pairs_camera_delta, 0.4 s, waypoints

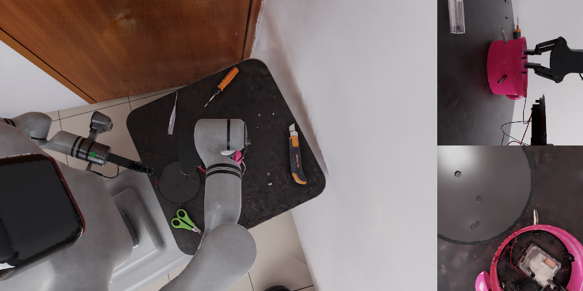R 22 18 865, 3 11 99, -5 -99 11, 21. L -167 78 827, 92 35 16, 21 -11 -97, 2. Camera 922, -1 -18 -98

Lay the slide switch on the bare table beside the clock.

R: position x=-3 y=+3 z=+10 rotation rx=-0.1 ry=-0.1 rz=+0.1 grip=+1 | L: position x=+0 y=+0 z=+0 rotation rx=+0.0 ry=+0.0 rz=+0.1 grip=-2
